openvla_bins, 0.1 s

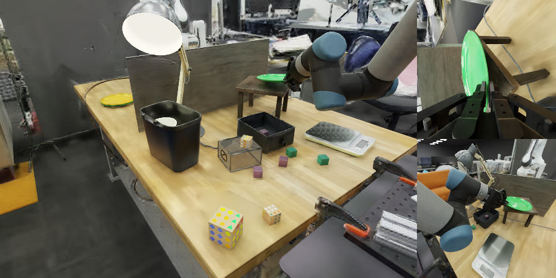R 291 -218 939, -8 7 99, 7 100 -6, 4. Camera 466, -2 -87 -48

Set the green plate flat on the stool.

128 126 132 131 117 123 0
